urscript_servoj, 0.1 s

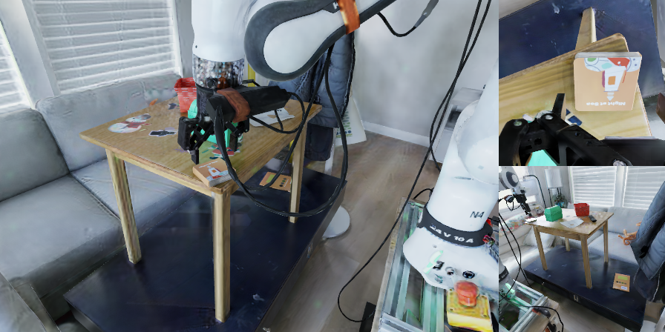R joints 1 -6 28 -127 -7 127 57, 479 248 52, 15 -6 -99, 39 92 0, 87. Camera 137 678 361, 44 -73 -52, -86 -51 1
servoj([0.0211, -0.1020, 0.4954, -2.2089, -0.1153, 2.2157, 0.9949])
rq_move(0)

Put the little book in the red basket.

servoj([0.0172, -0.0787, 0.4949, -2.2170, -0.1291, 2.2395, 1.0014])
